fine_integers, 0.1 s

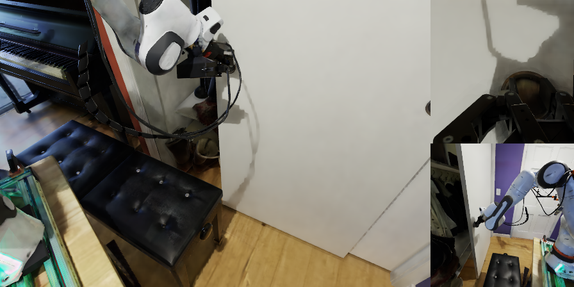R 726 71 171, 69 6 -72, -34 90 -25, 32. Camera 219 -487 548, 44 57 -70, 76 -65 -5
72598,7108,17082,-5454,23109,-1339,3221

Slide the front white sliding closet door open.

76705,2075,18461,-5719,22813,-2122,3256
